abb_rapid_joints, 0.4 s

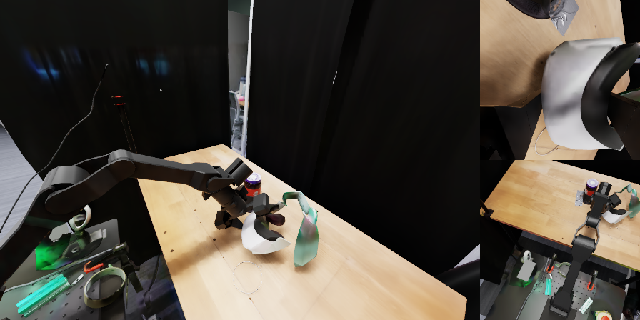R joints 3 138 109 -29 19 -53, 584 -26 58, 52 -29 -80, 60 -54 59, 69. Camera 332 -320 501, 48 74 -47, 85 -53 3
MoveAbsJ [3.0,138.3,108.9,-28.8,18.6,-52.7], vmax, fine, tool0;
g_MoveTo 69.5;

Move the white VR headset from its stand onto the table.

MoveAbsJ [3.3,139.3,109.4,-28.2,19.0,-52.5], vmax, fine, tool0;
g_MoveTo 57.6;
